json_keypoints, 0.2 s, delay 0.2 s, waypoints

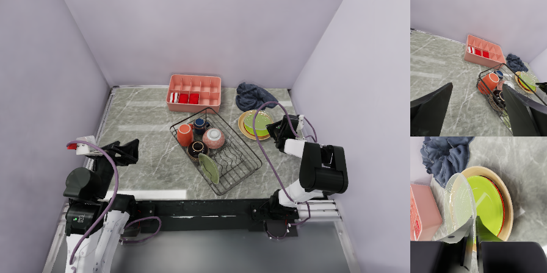R 405 -344 80, 83 -14 -53, -52 -53 -67, 5. L 184 271 303, 99 -12 3, -12 -90 41, 86. Camera -126 10 857, 51 -2 -86, -1 -100 2
{"right": {"points": [304.7, -327.5, 144.6, 411.1, -337.8, 88.9, 398.2, -351.0, 72.1]}, "left": {"points": [64.6, 285.0, 299.6, 177.3, 222.5, 324.9, 190.2, 318.7, 281.3]}}

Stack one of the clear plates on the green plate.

{"right": {"points": [296.5, -326.6, 114.1, 405.2, -339.4, 63.8, 395.4, -349.0, 49.2]}, "left": {"points": [64.6, 285.0, 299.8, 177.2, 222.5, 325.1, 190.1, 318.8, 281.7]}}
